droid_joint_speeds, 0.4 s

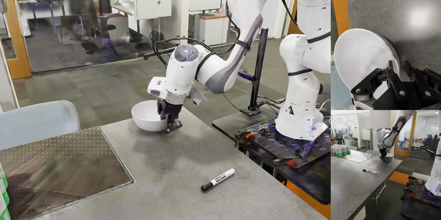R joints 0 16 -12 -129 -32 144 14, 526 -169 29, -2 -37 -93, 0 93 -37, 34. Camera 984 602 582, -45 -76 -47, -86 51 0

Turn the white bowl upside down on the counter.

[0.01, 0.00, 0.00, 0.00, -0.02, 0.00, 0.01, 1.00]
